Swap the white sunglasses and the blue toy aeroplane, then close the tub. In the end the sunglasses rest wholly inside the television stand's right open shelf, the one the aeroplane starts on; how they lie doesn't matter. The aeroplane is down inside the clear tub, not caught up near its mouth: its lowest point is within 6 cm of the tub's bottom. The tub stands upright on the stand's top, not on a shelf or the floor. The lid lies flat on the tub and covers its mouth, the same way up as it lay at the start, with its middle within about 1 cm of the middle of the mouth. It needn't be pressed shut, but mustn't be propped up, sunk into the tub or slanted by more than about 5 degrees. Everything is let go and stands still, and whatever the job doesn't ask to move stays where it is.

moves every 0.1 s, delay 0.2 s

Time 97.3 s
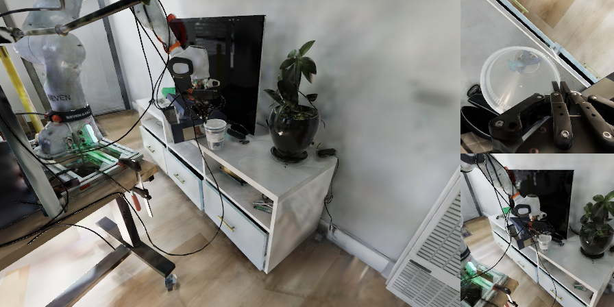C531 R465608506503600500402503521017e387459487

hold
hold
hold
hold
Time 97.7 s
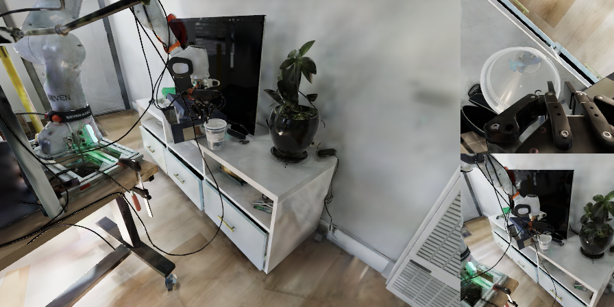C531 R466608506503600500402503521020e387459487

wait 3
R499494500
R499488500
R495478501
R492470500
R482460500
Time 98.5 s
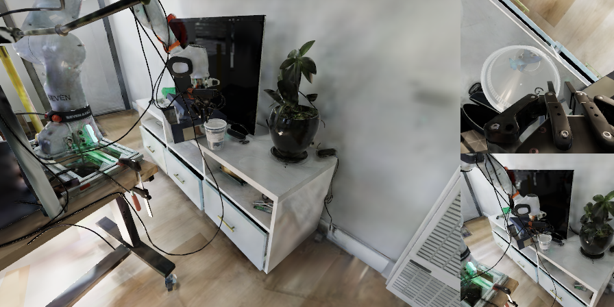C531 R466606507504600501402504521020e385457486

R472453501
R470457501499502503500
R472464500499502504500
R480477497499502503500
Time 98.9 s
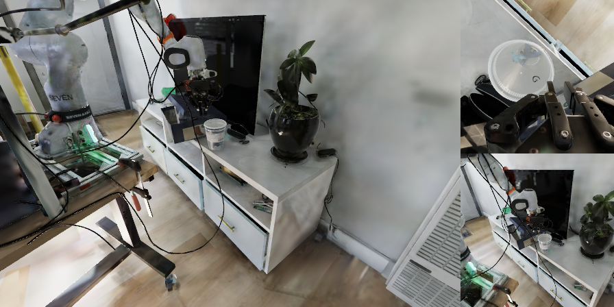C531 R461593508506600501402506519020e378450481

R489487494498502503500
R494494493498502502500
R498497494497502502500
R500498495497502502500
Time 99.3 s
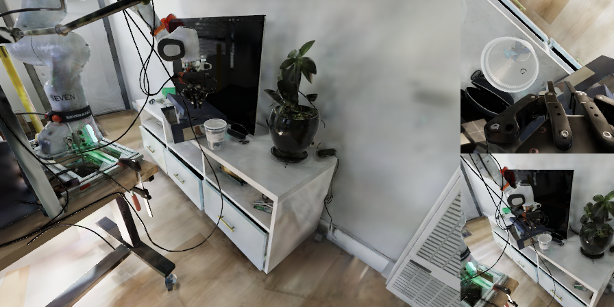C531 R457589509505600502402504519020e375446476

R501497496497502501500
R501497498
R502497500
R502498501
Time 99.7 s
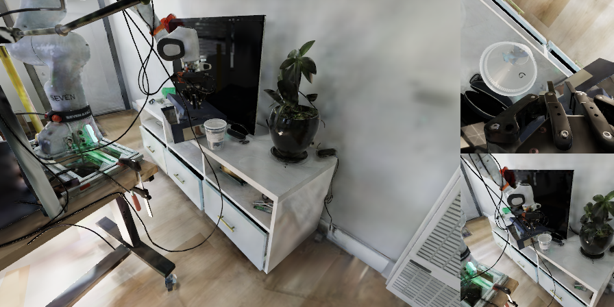C531 R457589507504600500402504520020e375445476

R502498502
R502499501
R502500501
hold
